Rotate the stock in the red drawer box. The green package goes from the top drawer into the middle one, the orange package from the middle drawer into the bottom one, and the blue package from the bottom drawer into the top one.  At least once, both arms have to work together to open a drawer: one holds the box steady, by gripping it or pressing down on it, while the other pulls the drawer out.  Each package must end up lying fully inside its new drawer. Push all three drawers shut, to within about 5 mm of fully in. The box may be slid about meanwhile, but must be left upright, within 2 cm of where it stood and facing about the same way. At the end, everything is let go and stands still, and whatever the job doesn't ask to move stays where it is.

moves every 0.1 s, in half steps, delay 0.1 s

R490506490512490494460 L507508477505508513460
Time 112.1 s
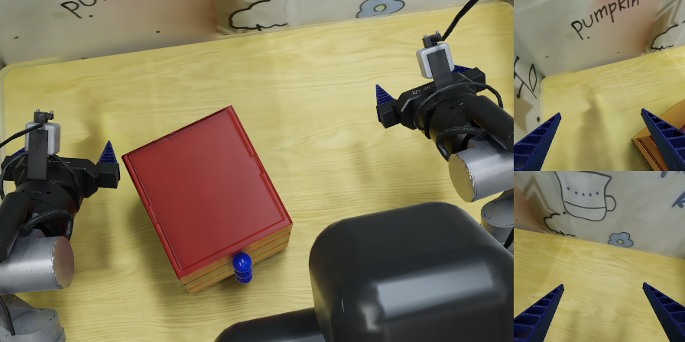C575 R558766363472561574593498537104e591758262 L427765336505559580600501493103e439750223

R482512482521478488460 L514518454510516527460
R479522473523474487460e571488430 L519526443510518529460
R477520472525476487460e582478436 L521526443510520529460
R476522470523474487460 L521524441510520529460
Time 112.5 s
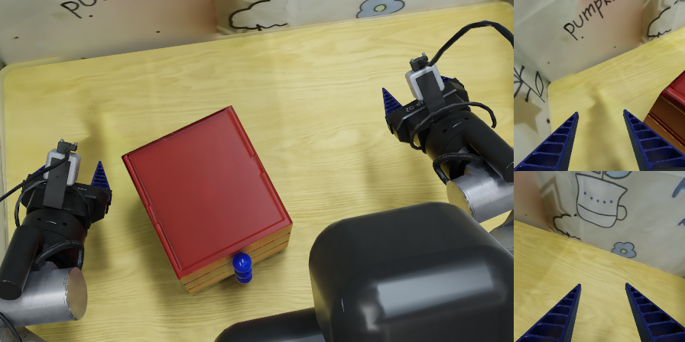C575 R555767361467553578587486547059e597757254 L429768329503555583597518484058e443750212

R474520470523474487460 L519526441510518529460
R477522472523474487472 L521526441510518529474
R478526470522474486489e549472464 L521528441510518529491
R479524473522476486500 L519526441510518529500e490424418
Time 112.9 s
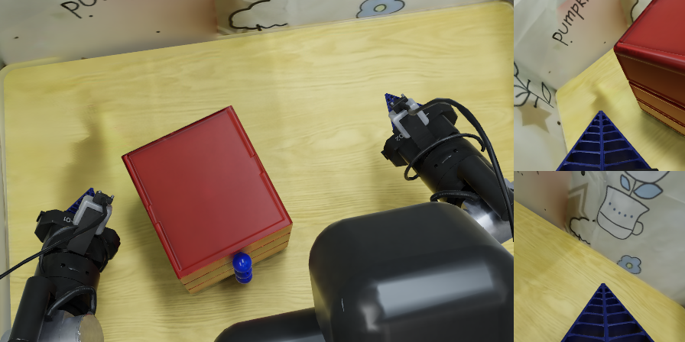C575 R550770355455540580573466559000e609752242 L433772316504548588585544472000e450742193

R477522472523476487500 L519528441510518529500e452396424
R477522472523474487500 L522532437508520528500
R477524472523474487500 L522534437506520528500
R477524472523474487500 L522534437508520530500
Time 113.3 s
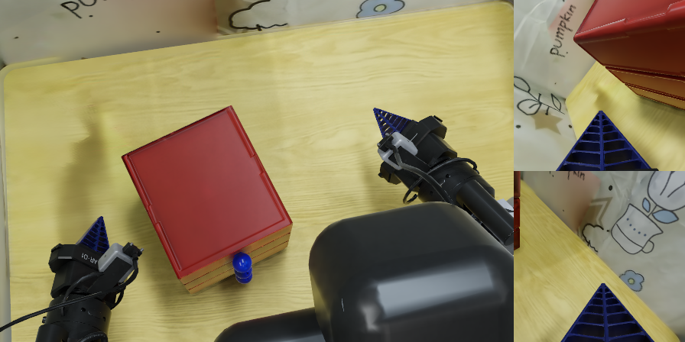C575 R545773351444531577558448563000e618746239 L437776305507541591569564467000e442724180

R478524470523474487500 L522532439508520530500
R479522473523476487500 L521532443508520528500
R477522474523476487500 L519528451508520528500
R475520474525474487500 L517526461508522530500
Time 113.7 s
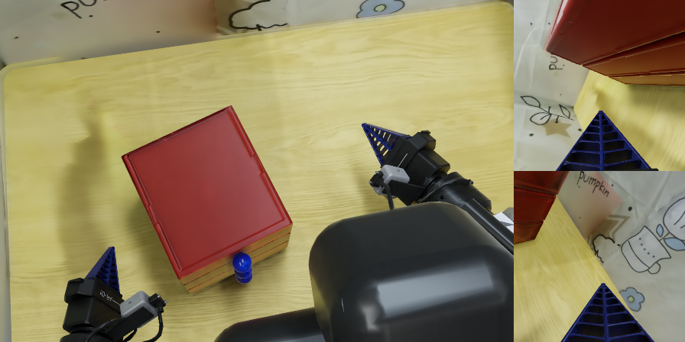C575 R541777345433523571541432561000e625741242 L441781295512535593548580464000e435712178

R477520474526474485500 L515524471508522530500
R477522474526474485500 L513522478506522528500
R477520474523474487500 L514520485506522528500
R477520474523474487500 L515518489508524530500
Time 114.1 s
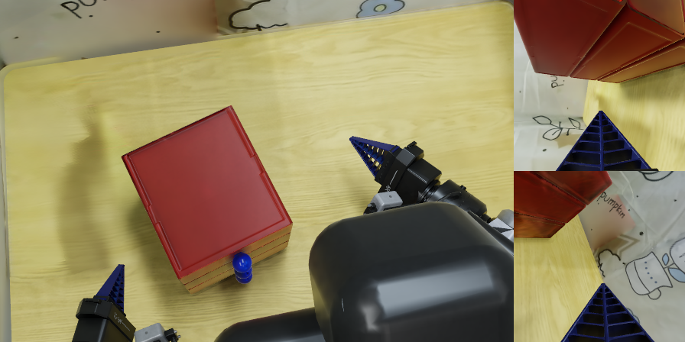C575 R536780340423518561523418552000e629739249 L445785289519534592523590462000e435712179

R477520474525474487500 L514518493508524528500
R479520475525474487500 L513518497506522528500
R479520475526474485500 L513516499506522528500
R479520475526474485500 L512514501508524528500
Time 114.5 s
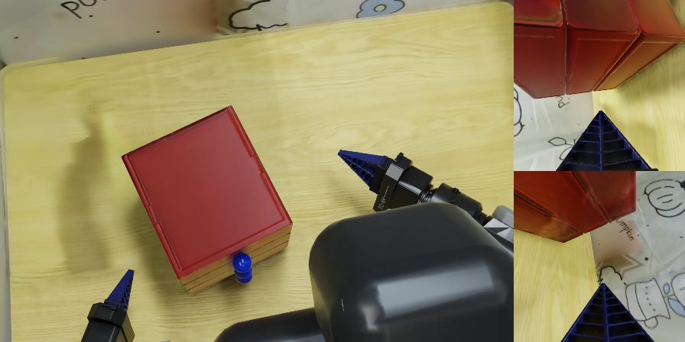C575 R531784335414515549506408539000e631738256 L448789288528534590497594465000e435715180

R477520474523474487500 L512514503508524530500
R479520475523474487500 L514516503508524530500
R479518475525474487500e489508520 L517516506508524528500
R479518475525476487500e486510515 L527516516505520524500
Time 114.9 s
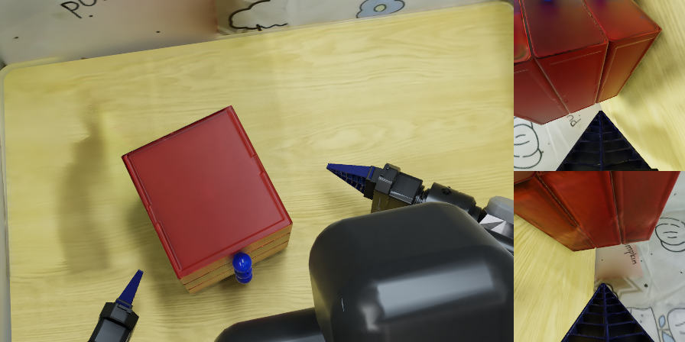C575 R526788329408516535491403521000e630738263 L452792288537537586471592473000e435718181

R478516479525476487500 L539514527504516519500
R475518476525474487500 L530506521504508511500e513524505
R475518476525474487500 L510500508e519516496
R461518475521480488500
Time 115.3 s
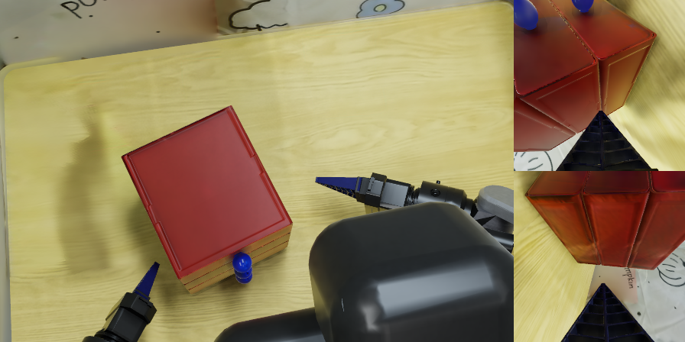C575 R522791324404520521480402500000e628739267 L457794291540539583458588479000e436722183

R452514475516484491500e474522506
R458510478509490496500e474522496
R468502489 L515500507e522516495
R472502488 L526500512e528522494
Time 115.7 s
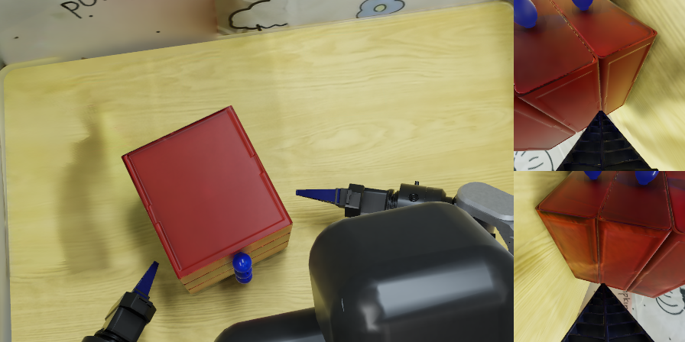C575 R514794320404523514475404488000e624742269 L457794291540539583457588479000e437723183

R473498484 L523496515
R478498487 L518498512
R483500492 L514498509
R485498493 L513498507e519514498
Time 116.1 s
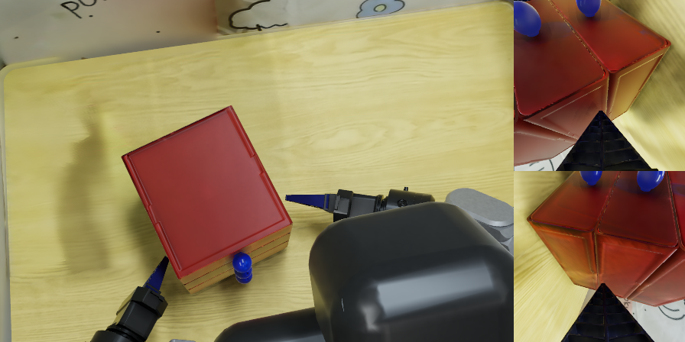C575 R509794318404523514475404488000e622744269 L461794293539539583457588478000e441726182

R487498493 L515498507e521516497
R489498493e490510488 L515494507
R489500493e490510488 L515496507
R489498495 L517496508
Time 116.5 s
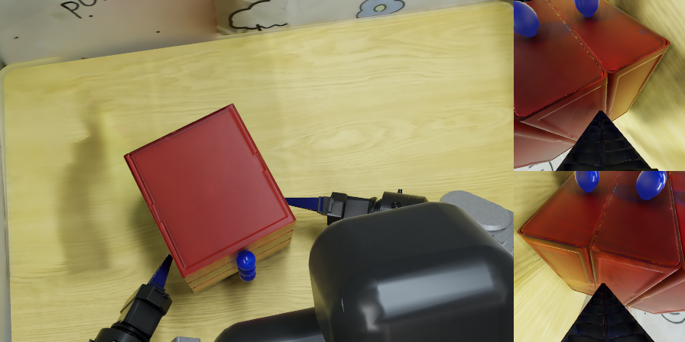C575 R507794317404524514475404487000e621745268 L463795294539540583457588478000e443727182

R489498493 L517496508
R490496492 L515494505
R490496490 L515494505e510508500
R490496488 L516492504e510508500
